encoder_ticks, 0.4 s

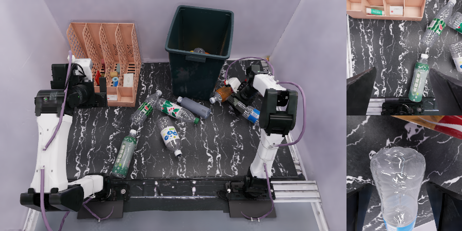R joints -5 121 89 -50 -13 -53, 410 -334 34, 17 19 -97, 76 -65 0, 88. L joints 0 68 89 -68 0 0, 266 307 315, 70 1 -71, 1 -100 0, 88. Camera -178 13 947, 51 0 -86, 0 -100 0
1992,3420,3057,1478,1903,1444,88,2047,2821,3061,1279,2049,2051,88

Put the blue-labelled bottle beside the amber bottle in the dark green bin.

1993,3420,3048,1493,1903,1454,85,2047,2821,3061,1279,2049,2051,89
